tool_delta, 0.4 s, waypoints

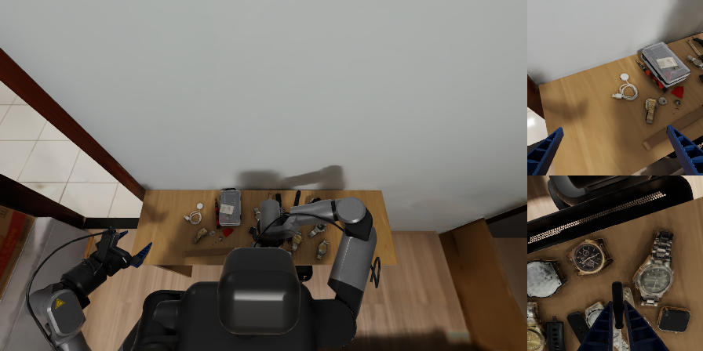R 18 1086 227, -2 100 -8, -97 0 25, 11. L -439 887 198, 34 58 74, 92 -4 -40, 101. Camera 1143, 0 89 45, 100 0 0

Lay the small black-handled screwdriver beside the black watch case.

R503394502496500552489
